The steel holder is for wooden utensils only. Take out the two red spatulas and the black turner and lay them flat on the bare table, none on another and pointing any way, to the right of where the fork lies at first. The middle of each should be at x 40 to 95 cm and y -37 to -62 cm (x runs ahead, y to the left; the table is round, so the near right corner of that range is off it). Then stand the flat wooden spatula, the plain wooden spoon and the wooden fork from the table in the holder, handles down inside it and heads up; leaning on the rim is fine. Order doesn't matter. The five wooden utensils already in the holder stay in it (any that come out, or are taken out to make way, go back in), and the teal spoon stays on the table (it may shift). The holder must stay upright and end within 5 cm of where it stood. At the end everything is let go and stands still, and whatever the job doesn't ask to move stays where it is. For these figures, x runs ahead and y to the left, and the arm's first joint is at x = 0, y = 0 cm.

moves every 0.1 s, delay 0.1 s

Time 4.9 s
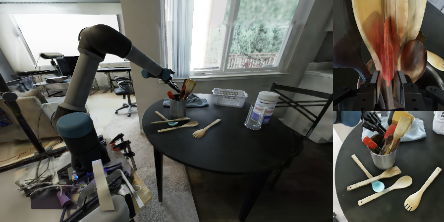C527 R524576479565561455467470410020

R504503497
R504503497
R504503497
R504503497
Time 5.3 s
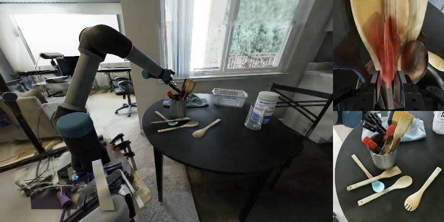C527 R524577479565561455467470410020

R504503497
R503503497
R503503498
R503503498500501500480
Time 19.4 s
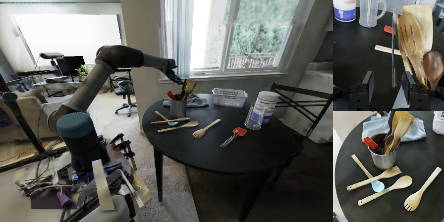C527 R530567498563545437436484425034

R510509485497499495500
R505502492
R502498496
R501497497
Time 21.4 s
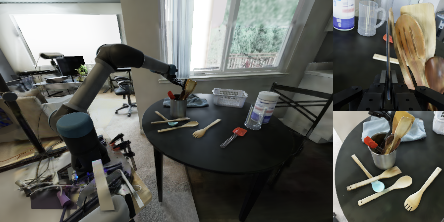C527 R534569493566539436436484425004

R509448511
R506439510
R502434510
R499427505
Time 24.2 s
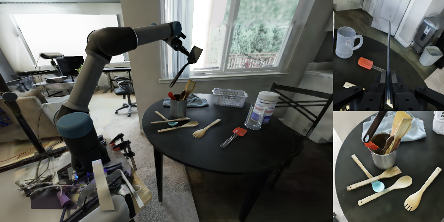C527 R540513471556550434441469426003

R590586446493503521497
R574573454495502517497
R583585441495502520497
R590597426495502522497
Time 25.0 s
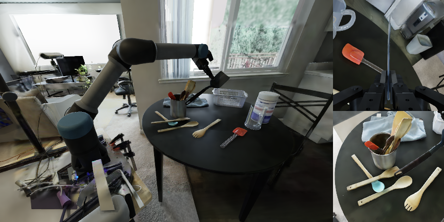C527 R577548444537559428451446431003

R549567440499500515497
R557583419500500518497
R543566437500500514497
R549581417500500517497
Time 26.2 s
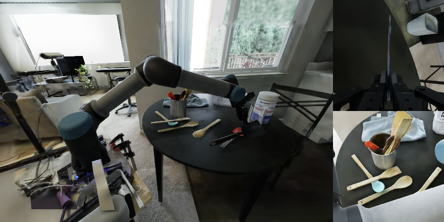C527 R608599387512569429476433430003

R508535464502499506497
R505523478501499504497
R502515489
R501511495
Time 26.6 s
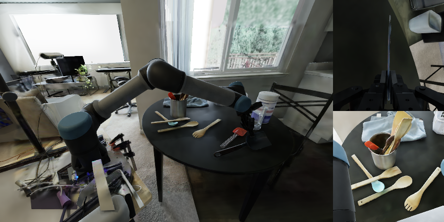C527 R611607377509571430480432429003

R500508498
R500507499
R500506500
R500505500
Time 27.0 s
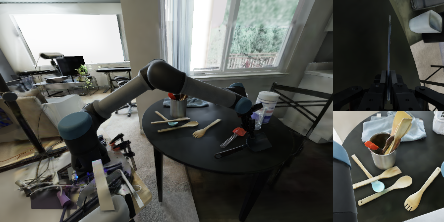C527 R611608376509571430481432429003

R500503500
hold
hold
hold
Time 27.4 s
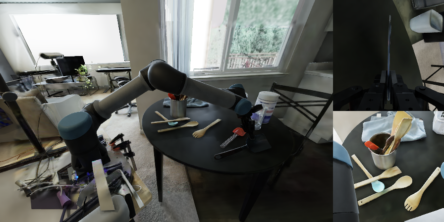C527 R611610376509571430481432429003

R500498501
R500498501
R500498501
R500498500
R500498500
R500498500
R500498500
R500498500
R500498500
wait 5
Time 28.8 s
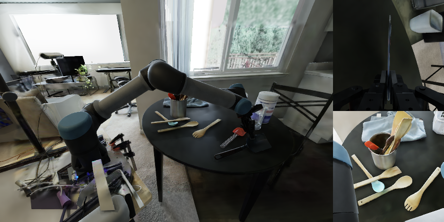C527 R611609376509571430481432429003

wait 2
R500500501500500500531
R500500501500500500531
R500499501500500500531
R500499501500500500531
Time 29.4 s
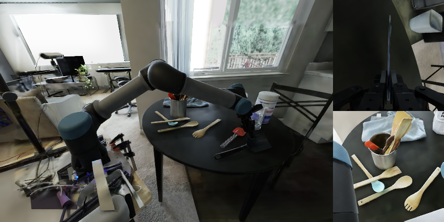C527 R611609376509571430481432429009

R500498501500500500518
R500498502
R498486509
R496475516501501500500
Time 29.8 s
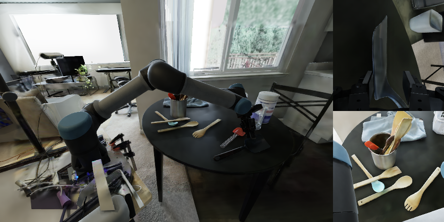C527 R611609376508571430482432429034

R485466518506502501500
R474460518512503502500
R461459515517504503508
R451459512521504503508
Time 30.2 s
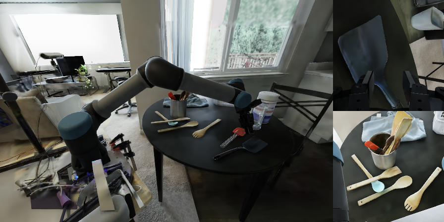C527 R608602380507574433481435426034

R459469508518504503508
R470479505513503502508
R483489502508502501500
R491495501504501501500
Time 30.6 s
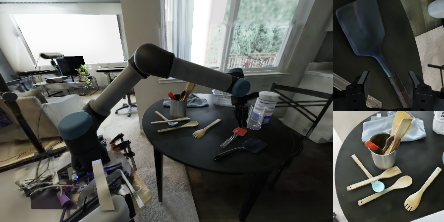C527 R598594383503583444480446418042

R496498500
hold
hold
hold
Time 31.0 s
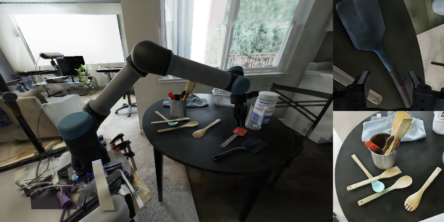C527 R596593383503584446480448417042

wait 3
R497499506501500499500
R485494523506501499500
R467486548513502498500
R443476578522503498500
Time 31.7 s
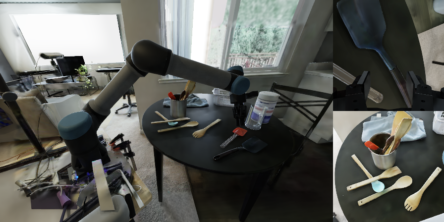C527 R595593384502585448480449416042

R417466606530504499500
R428471590526504500500
R408464604530505502500
R430472577522504502500
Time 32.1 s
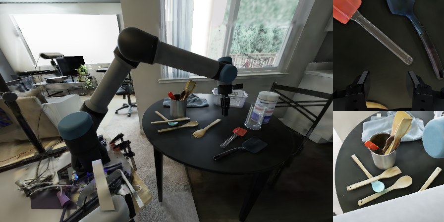C527 R580586405502594466476467408042

R407465591527505504500
R427473569521504503500
R403465584526505505500
R424472564520503504500
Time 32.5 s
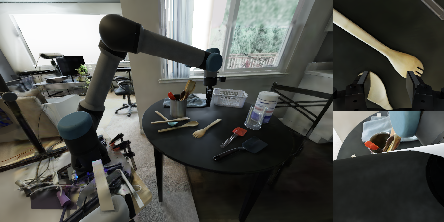C527 R561579425499599486473486405042

R402465575524504507500
R387460579527505509500
R406467564522504508500
R400465562522504509500
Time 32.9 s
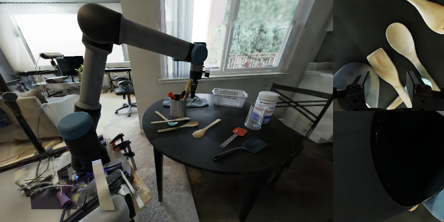C527 R539571443494600506470504405042

R408469553520503509500
R423474542516502508500
R445482529511502506500
R466489518507501504500
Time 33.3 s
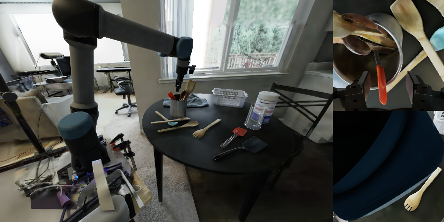C527 R517563456488597523466518407042

R481494510504501502500
R490498505
R495499503
R497500502
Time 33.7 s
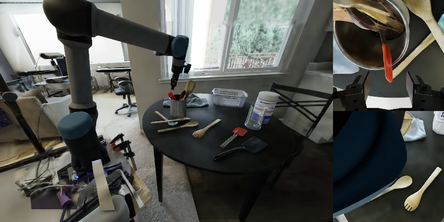C527 R511561459486595527465521409042

R498500502
hold
hold
hold
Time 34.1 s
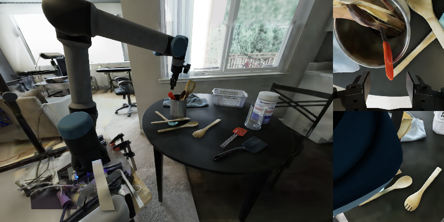C527 R510561460486595528465522409042

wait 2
R499510503497493499500
R492530510493479497500
R486550517489465496500
R484555519488462496500
R487545515490469497500
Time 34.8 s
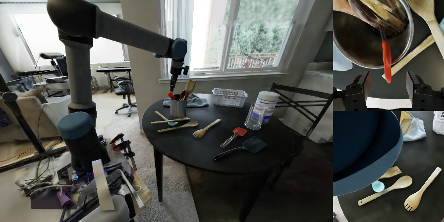C527 R509567462484596521478518404042

R492530510493479498500
R496517506496488499500
R499509503498494500500
R500505501
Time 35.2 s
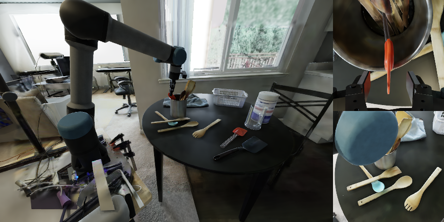C527 R506575465483598511499512401042

R501503501
hold
hold
hold
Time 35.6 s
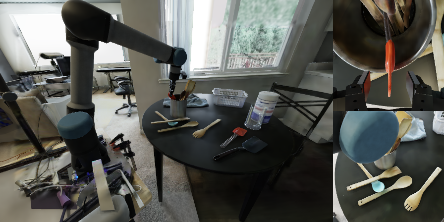C527 R506576465482598511501511401042

R500499500500501500460
R500499499500501500460
R500499499500501500460
R500498499
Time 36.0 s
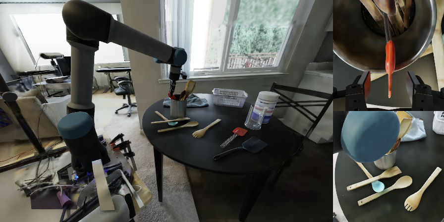C527 R506576465482598510501511401034

R500498499500500500473
R500498499500500500487
hold
hold
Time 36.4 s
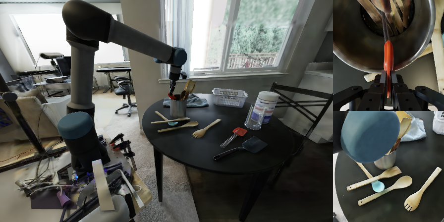C527 R506576465482598510501511401003

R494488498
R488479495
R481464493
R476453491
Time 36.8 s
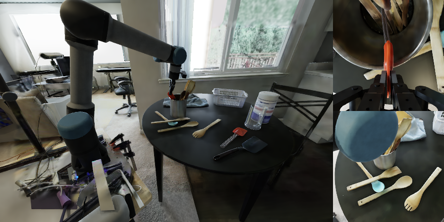C527 R505574464482598510501511401003

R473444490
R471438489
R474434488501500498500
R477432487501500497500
